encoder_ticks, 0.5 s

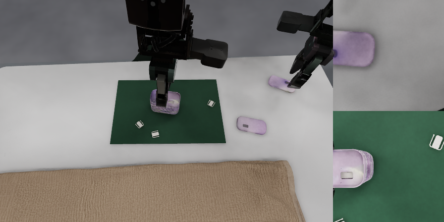R joints -95 -10 108 -86 -86 71 4, 410 -18 72, 1 0 -100, 98 -21 1, 48. L joints -58 83 -86 -112 -15 7 -62, 338 396 32, 1 0 -100, -90 43 0, 60. Camera 715 -23 559, -47 1 -88, 4 100 -1
965,1938,3279,1067,1072,2856,2097,48,1390,2994,1075,775,1881,2128,1348,60

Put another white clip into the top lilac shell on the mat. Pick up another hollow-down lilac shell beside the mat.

966,1936,3277,1065,1071,2857,2097,60,1390,2994,1075,775,1881,2128,1348,60
